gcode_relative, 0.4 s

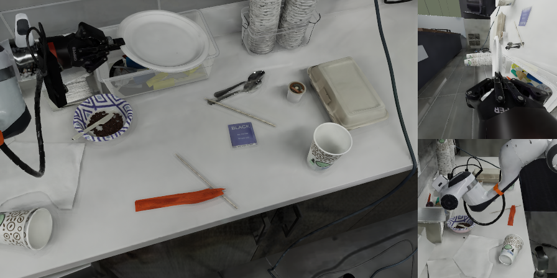R 752 -236 221, 26 -95 -17, -3 17 -99, 4. Camera 118 -326 804, 51 -10 -85, -17 -99 2

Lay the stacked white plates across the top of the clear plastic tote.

G91 G1 X38.7 Y-14.3 Z-2.6 A0.2 B0.0 C3.9 S0.0
